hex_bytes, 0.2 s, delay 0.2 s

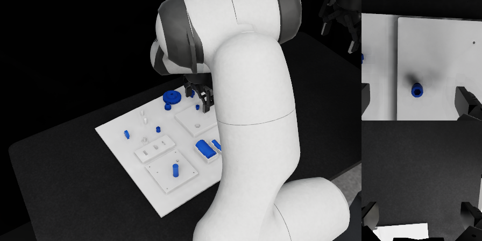R 401 577 825, -1 100 0, 50 0 -86, 85. L 38 837 872, 0 100 0, 58 0 -81, 85. Camera 884, -1 73 69, 100 2 0

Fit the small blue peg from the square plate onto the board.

8008008008008008000037FB802803800800800009
